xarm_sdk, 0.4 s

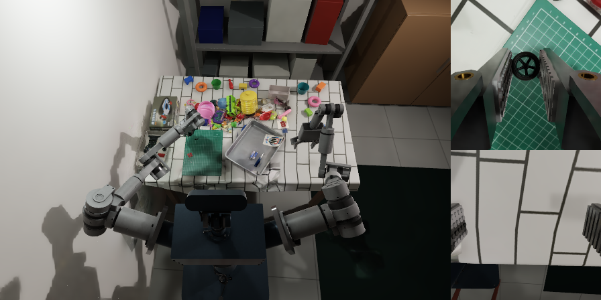R 450 -417 127, -1 0 -100, 2 -100 0, 81. L 580 194 71, 23 16 -96, 57 -82 0, 21. Camera -200 -37 1321, 47 2 -88, 0 -100 -2
right.set_servo_cartesian([449.7, -416.8, 127.0, 179.9, 0.4, 1.3])
right.set_gripper_position(850)
left.set_servo_cartesian([580.0, 194.4, 71.0, 179.9, -16.2, 35.0])
left.set_gripper_position(217)

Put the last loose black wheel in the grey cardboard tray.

right.set_servo_cartesian([450.0, -416.7, 127.0, 179.9, 0.3, 1.3])
left.set_servo_cartesian([542.3, 316.4, 82.6, 180.3, -17.8, 68.8])
left.set_gripper_position(167)
